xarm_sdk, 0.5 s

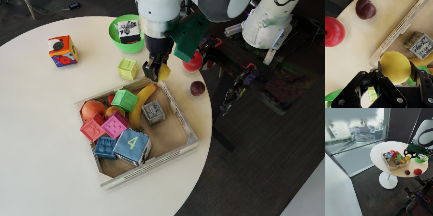R 500 -62 131, 3 2 -100, 92 39 3, 54. Camera 747 234 648, -30 -34 -89, -75 66 0
arm.set_servo_cartesian([500.2, -62.0, 130.7, 178.0, -0.4, 113.1])
arm.set_gripper_position(519)

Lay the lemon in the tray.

arm.set_servo_cartesian([585.4, 73.6, 98.1, 180.0, -0.1, 101.3])
arm.set_gripper_position(131)
